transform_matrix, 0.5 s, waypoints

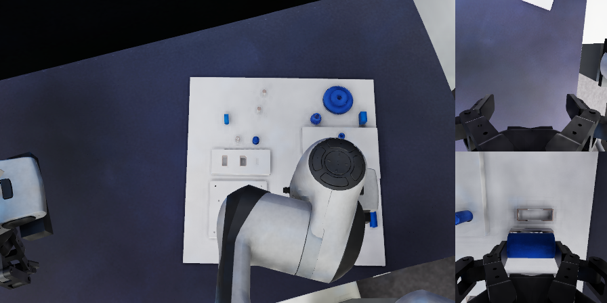R 279 -164 70, -1 -3 -100, -96 29 0, 55. L 325 256 304, -3 -1 -100, -100 -1 3, 85. Camera 166 19 990, 27 -8 -96, -28 -96 0
right matrix: -0.293 -0.956 -0.006 0.279 -0.956 0.293 -0.033 -0.164 0.033 -0.004 -0.999 0.070; gripper: 0.055
left matrix: 0.013 -0.999 -0.029 0.325 -1.000 -0.013 -0.012 0.256 0.012 0.030 -0.999 0.304; gripper: 0.085

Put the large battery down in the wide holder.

right matrix: -0.306 -0.952 0.002 0.282 -0.952 0.306 0.001 -0.159 -0.002 -0.002 -1.000 0.067; gripper: 0.015
